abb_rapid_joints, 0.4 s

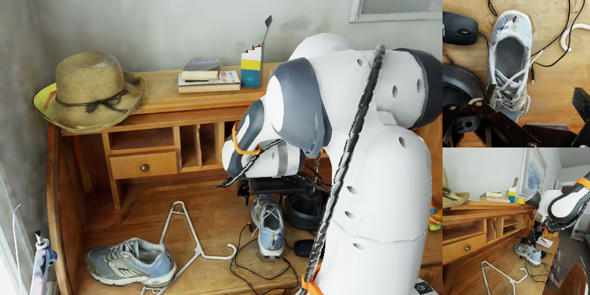R joints 9 8 -14 -137 4 155 1, 539 -54 171, 16 -2 -99, 18 98 1, 89. Camera -271 269 908, 82 -20 -54, -24 -97 0
MoveAbsJ [8.8,8.1,-14.1,-137.3,3.9,155.4,1.3], vmax, fine, tool0;
g_MoveTo 89.0;

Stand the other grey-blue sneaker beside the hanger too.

MoveAbsJ [8.3,10.5,-15.6,-135.0,3.5,156.4,4.7], vmax, fine, tool0;
g_MoveTo 88.6;
